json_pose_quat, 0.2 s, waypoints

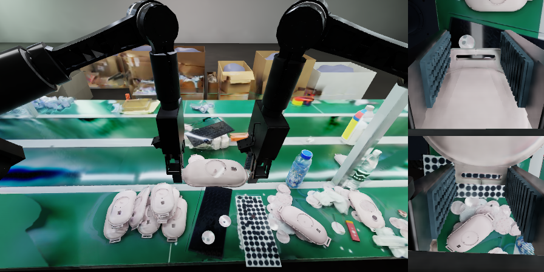R 435 -131 362, 12 0 -99, 99 4 12, 37. L 437 69 358, 1 0 -100, 100 0 1, 36. Base. Camera 107 0 736, 80 0 -61, 0 -100 1
{"right": {"position": [0.435, -0.131, 0.362], "rotation": [0.042, 0.690, 0.721, 0.044], "gripper": 0.037}, "left": {"position": [0.437, 0.069, 0.358], "rotation": [0.005, 0.708, 0.706, 0.002], "gripper": 0.036}, "base": [0.000, 0.000, 0.000]}

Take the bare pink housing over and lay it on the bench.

{"right": {"rotation": [0.042, 0.694, 0.717, 0.044], "gripper": 0.053}, "left": {"gripper": 0.020}}
